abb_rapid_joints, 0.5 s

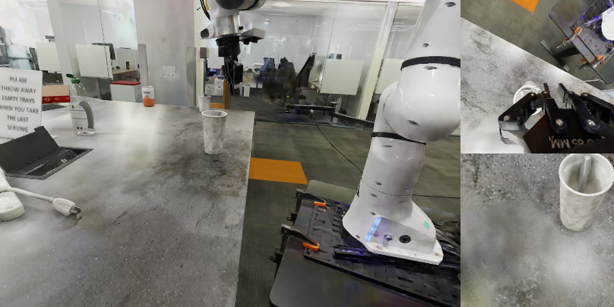R joints 3 -5 -13 -119 -7 103 -53, 468 -110 230, -19 -7 -98, -70 71 8, 26. Camera 148 643 358, 36 -84 -39, -91 -42 5
MoveAbsJ [2.9,-5.5,-12.6,-118.5,-7.0,103.5,-53.2], vmax, fine, tool0;
g_MoveTo 26.0;

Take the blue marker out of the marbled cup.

MoveAbsJ [4.3,0.2,-11.7,-114.6,-9.3,110.1,-67.9], vmax, fine, tool0;
g_MoveTo 26.1;
